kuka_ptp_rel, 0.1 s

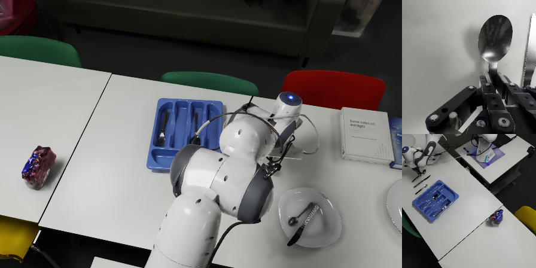R joints -13 49 -7 -87 7 134 -29, 660 -231 31, -3 -1 -100, -13 99 0, 12. Camera 12 -95 1110, 53 12 -84, 22 -98 0

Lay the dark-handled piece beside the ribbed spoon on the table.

PTP_REL {A1 -0.12, A2 -0.03, A3 0.09, A4 -0.21, A5 0.12, A6 0.37, A7 -0.17}
GRIP(0.0)
